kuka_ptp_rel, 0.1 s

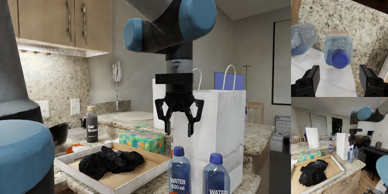R joints -199 -98 126 -118 -90 141, 409 4 232, 0 0 -100, -36 93 0, 50. Camera -45 -268 361, 75 66 -7, 66 -75 -1

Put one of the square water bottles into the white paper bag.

PTP_REL {A1 -0.02, A2 0.35, A3 0.57, A4 -0.96, A5 -0.01, A6 -0.01}
GRIP(46.2)
